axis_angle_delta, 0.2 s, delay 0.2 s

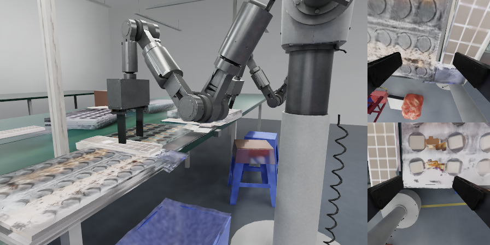R 408 -426 91, 30 -2 -95, -9 -100 -1, 91. L 486 397 93, 1 3 -100, 11 -99 -3, 91. Camera 30 966 266, 43 -88 -18, -90 -43 -1

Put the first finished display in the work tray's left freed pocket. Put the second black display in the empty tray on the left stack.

right position: 1.7 0.8 0.5; rotation: -0.06 -0.10 -0.99 21.0; gripper: 7.7
left position: 2.6 -12.3 -1.2; rotation: -0.04 0.00 1.00 23.1; gripper: 7.7
